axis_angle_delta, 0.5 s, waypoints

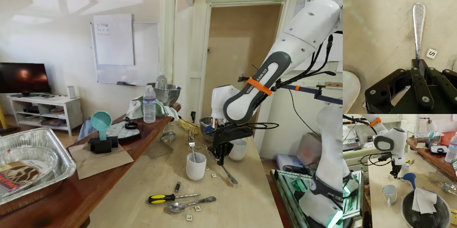R 368 -85 56, -10 10 -99, 76 65 -2, 10. Camera 411 593 516, 27 -90 -34, -96 -29 3

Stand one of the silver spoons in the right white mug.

position: -0.9 -2.9 8.9; rotation: -0.30 -0.50 0.81 36.0; gripper: 0.0
